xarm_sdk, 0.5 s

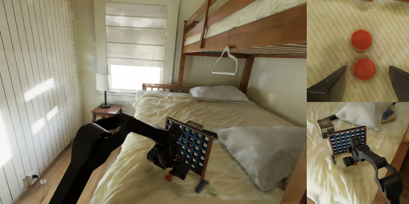R 490 -122 43, 40 -9 -91, -20 -98 1, 46. Camera -36 -271 536, 86 41 -31, 44 -90 6
arm.set_servo_cartesian([490.3, -121.9, 42.9, 179.6, -24.1, -11.6])
arm.set_gripper_position(455)

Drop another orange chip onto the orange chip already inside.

arm.set_servo_cartesian([481.0, -119.1, 28.1, 181.4, -21.6, -14.2])
